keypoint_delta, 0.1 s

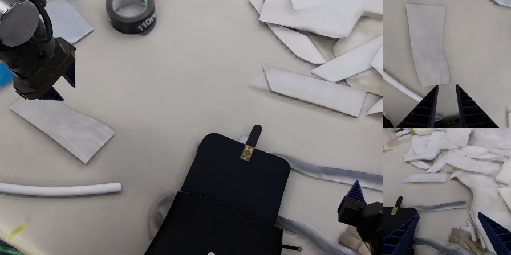R 308 656 161, 23 61 76, 96 2 -30, 103. L -246 747 391, 6 100 8, 59 -10 80, 33. Camera 879, 0 92 39, 100 0 0

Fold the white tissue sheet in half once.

L504521439480502478520497529
